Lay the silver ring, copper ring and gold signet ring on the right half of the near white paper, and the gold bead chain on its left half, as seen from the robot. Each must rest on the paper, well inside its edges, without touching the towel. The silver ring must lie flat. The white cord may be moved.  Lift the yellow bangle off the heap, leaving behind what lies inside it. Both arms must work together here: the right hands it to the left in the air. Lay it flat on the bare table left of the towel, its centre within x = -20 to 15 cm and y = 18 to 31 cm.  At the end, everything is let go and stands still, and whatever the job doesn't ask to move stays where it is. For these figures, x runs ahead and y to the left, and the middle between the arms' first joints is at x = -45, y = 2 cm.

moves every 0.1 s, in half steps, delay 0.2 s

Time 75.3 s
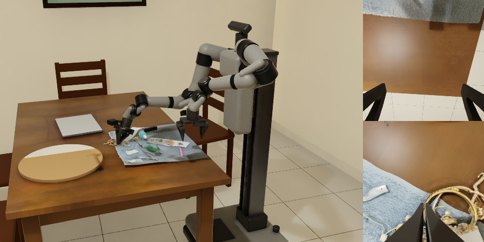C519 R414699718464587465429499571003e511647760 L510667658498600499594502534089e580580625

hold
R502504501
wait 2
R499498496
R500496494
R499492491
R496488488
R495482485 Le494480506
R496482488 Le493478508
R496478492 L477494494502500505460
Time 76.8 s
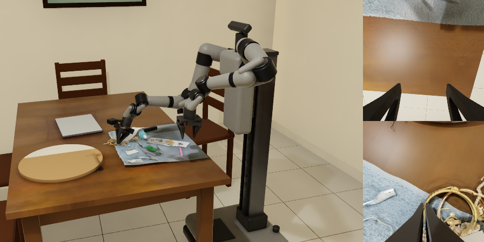C519 R415698716465587465430500571003e511646759 L505665657495600501594504534053e579578626

R524412498499484502499 L391512514547496512500
R560438498500466500499 L396514537548498513500
R587460495501452498499 L402516550549498511500
R607484485503440499499 L411514572549498511500
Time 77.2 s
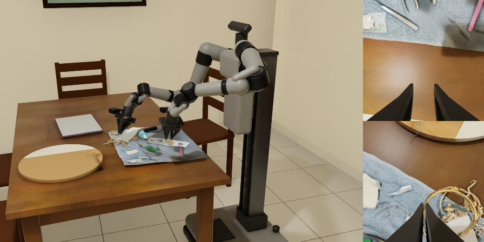C519 R419681714467586461423500564003e509644768 L480665655483594529593506537024e571588625

R621504477503434499499 L416510581548498513500
R621510458503430497499 L431510586542500513500
R611504446503430499499 L443510582536500511500
R590498437501436498499 L461510569530500506500
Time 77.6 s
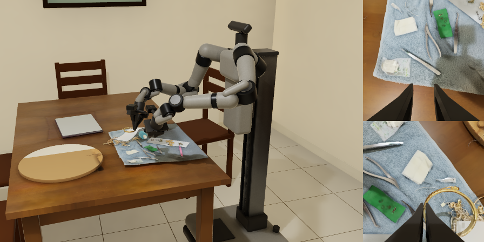C519 R441677709486586452403499526003e511642785 L462667666474578556592503539024e561603627

R573488433500442500499 L470510555521498505500
R549488441499454502499 L481508536513498505500
R539494450500464500499 L488506521508498503500
R523494466501478498499 L492504510
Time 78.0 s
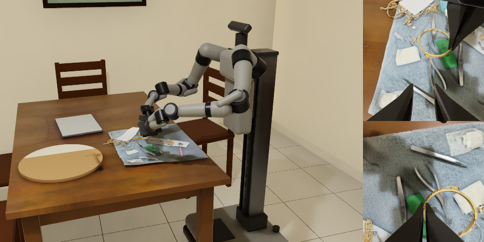C519 R459678697507587451401500486003e510639789 L455669676471567568592501539024e556612631

R513492475500484500499 L494502506
R504494489500492500499 L495500509
R503496497 L495498507
L495498507
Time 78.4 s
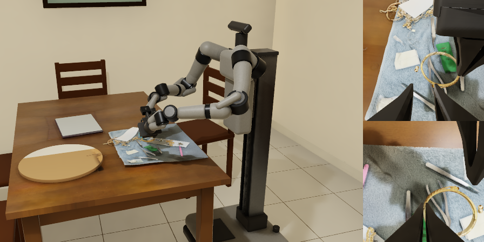C519 R465678689516587453405500468003e507637785 L454670678470565569592501539024e556614632

L495498507
L495496507
L495496507
L498498506
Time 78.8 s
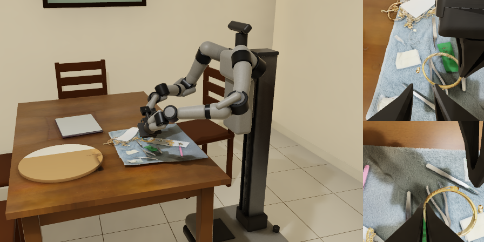C519 R465678689517587453406500467003e507637785 L454671678469565569592501540024e556614632

L497496503
hold
hold
hold
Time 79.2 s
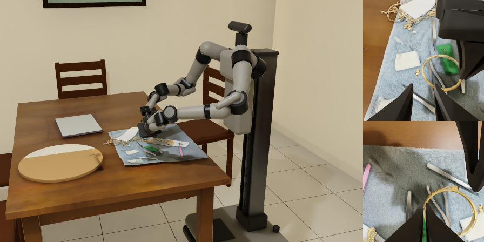C519 R465678689517587453406501467003e507637785 L454671679469565570592500540024e555614633

hold
L493516513
L489528524
L493526525
L495520520
L498524512
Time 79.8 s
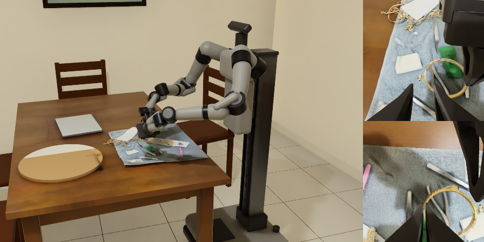C519 R465678689517587453406501467003e507637785 L452672682469564570591501540024e554616634

L500524511
L500520513
L499516510
L501516509
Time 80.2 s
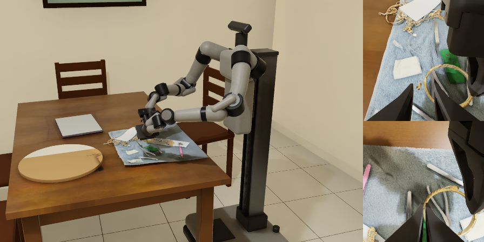C519 R465678689517587453406501467003e507637785 L451675684469564570592501540024e552617636

L502514505
L501514504
L500516506
L502514507
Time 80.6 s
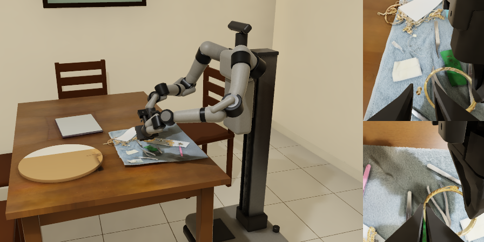C519 R465678689517587453406501467003e507637785 L450677685468564570592501540024e551619637

L504512508
L502512505
L501510503501500498476
L504510501501500498476
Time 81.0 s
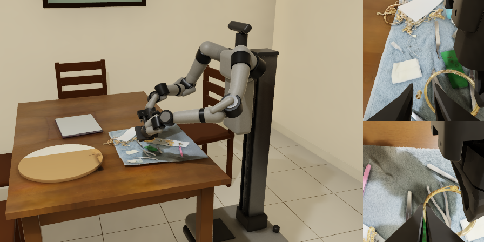C519 R465678689517587453406501467003e507637785 L449678687468564570592501540024e550619638

L504508499501500498491
L504508495
L504508495
L505508498
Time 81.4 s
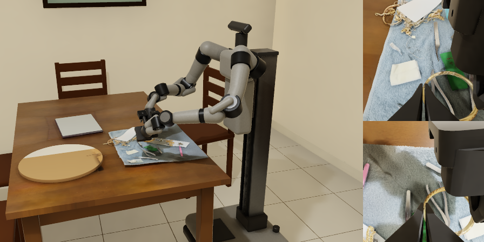C519 R465678689516587453406500467003e507637785 L449678688469564570592501540002e550620638

L504506499
L503504499
hold
hold
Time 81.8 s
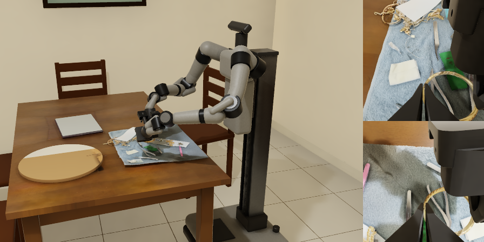C519 R465678690517587454406501467003e507637785 L450679688469564571592500540002e550620638

R498498499500500500521
R501500498500500500521
R500500500500500500515
L497494501
L497494501
L497494501
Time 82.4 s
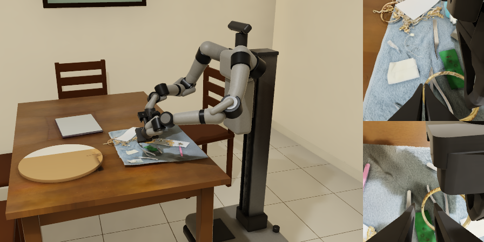C519 R465678689517587454406501467022e507636785 L450680688469564570592500540002e550621638

L498496499
R498490506
R496480511
R494464517
R485456529
R485456529 L503500486
R489460526e485464524 L508502471
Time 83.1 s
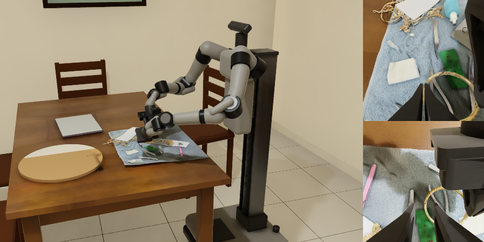C519 R465673691518586453406501466022e506635787 L450680688469564570592500540002e551620638

R491472518e486466521 L520506433500496500499
R486478516 L529510402498494499499
R490490509 L542516375499492497499
R494498504 L551518369501492496499
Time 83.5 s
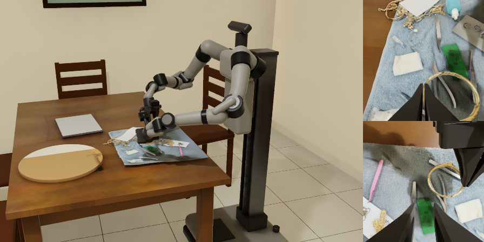C519 R464666695519586453406502465022e504629791 L451679680467564570591502541002e553619636

R495500502 L557518370499492497499
R495500502e494486506 L559518375499492497499
R497502503e494484506 L554520396501494498499
R492500504 L549526409501494496499
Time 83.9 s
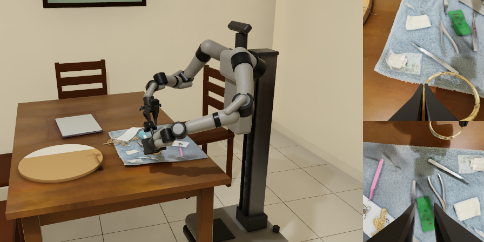C519 R464665695519586453406501465022e504628791 L460681654464564568589502546002e562616630

R497504503 L539536438
L531542456501498498499
L517548481
L509550499
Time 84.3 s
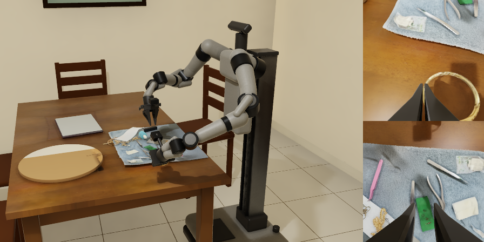C519 R463664695518586453406500466022e503627792 L469686636462565566587501549002e566616628

L502546507
L501542509
L502532507
L502522507
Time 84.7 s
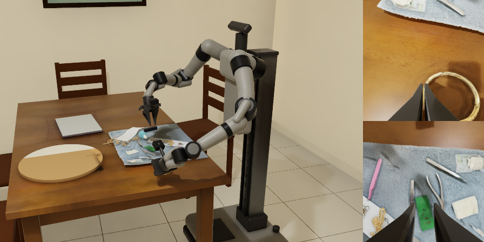C519 R463664696517586453406500466022e503627792 L470695633461565566587501550002e564621631

L501510504
Re497490503 L501504504
Re497490503
hold
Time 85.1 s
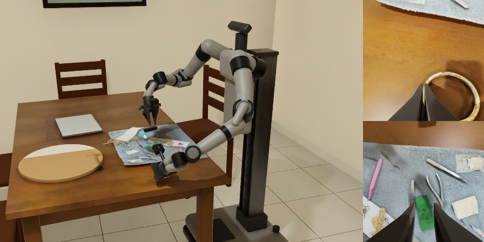C519 R463664695517586453406500466022e503626792 L470699634461564566587501550002e562624633

hold
hold
L502502501502500501521
L502502501500500500521
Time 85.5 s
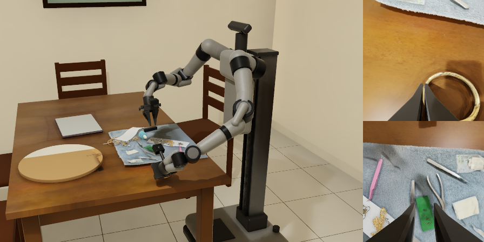C519 R463664696518586453406501466022e503626792 L470699634462564566587501550002e562624633

L502502501500500500515
hold
hold
hold
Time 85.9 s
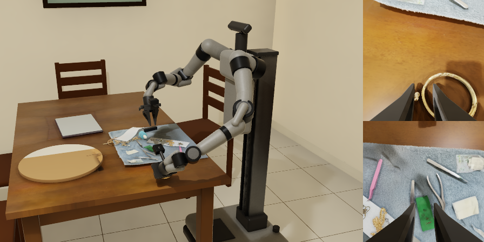C519 R463664696517586453406500466022e503625792 L470699634461564566587501549021e562624633

hold
L499490497
L501480498
L501460492
L503448486
L503448480
L499444478
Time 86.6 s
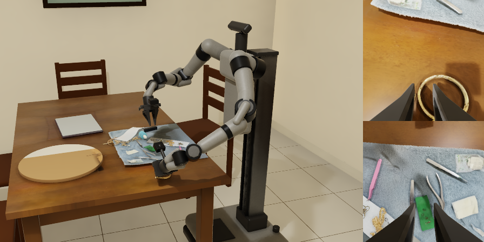C519 R463664696517586453406500466022e502625792 L471696635462564567587500549021e564623632

L500460483
L500476487
L500490494
L500492500
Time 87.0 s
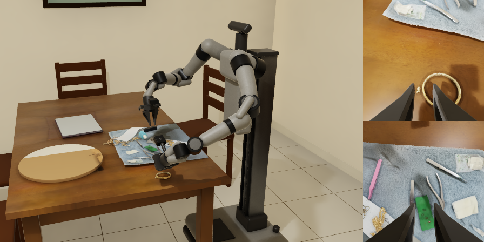C519 R463664696517586453406500466022e502625792 L472687631461564566587501550021e567617628

L497492501
L497494501
L498496499
L498494499
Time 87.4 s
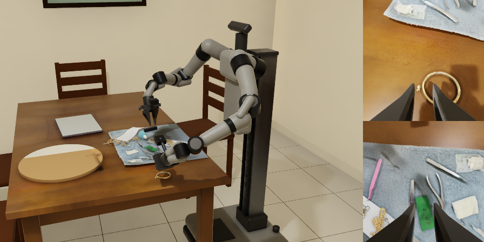C519 R463664696517586453406500466022e502625792 L472687631461564566587501550021e568617628

L498496499
hold
hold
hold
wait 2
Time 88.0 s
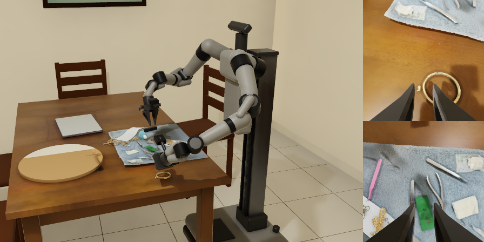C519 R463664696517586453406500466022e502625792 L472686631461564566587501550021e568616628

hold
hold
hold
hold
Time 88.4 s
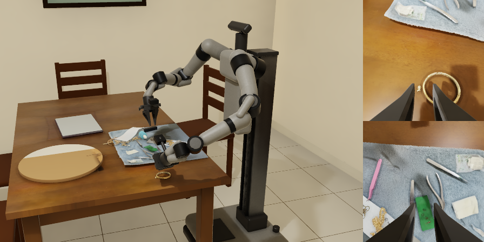C519 R463664696517586453406500466022e502625792 L472686631462564566587501550021e567616628

hold
hold
hold
hold
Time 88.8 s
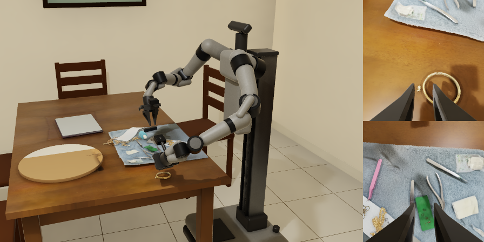C519 R463664696517586453406500466022e502625792 L472686631462564566587501550021e567616628

done
